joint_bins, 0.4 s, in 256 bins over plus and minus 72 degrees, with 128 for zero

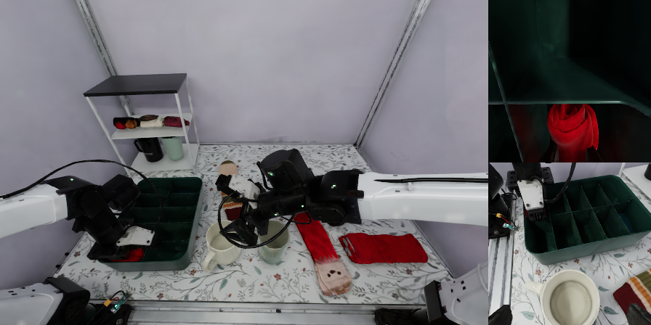R joints 63 94 69 -10 -14 -8, 177 48 191, 16 81 -56, 98 -19 -1, 94. L joints -21 66 39 -65 1 67, 141 344 59, -2 1 -100, -100 -3 2, 20. Camera -90 7 580, 77 2 -64, 2 -100 -1

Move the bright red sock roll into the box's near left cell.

128 128 128 128 128 128 254 129 128 128 128 129 129 45
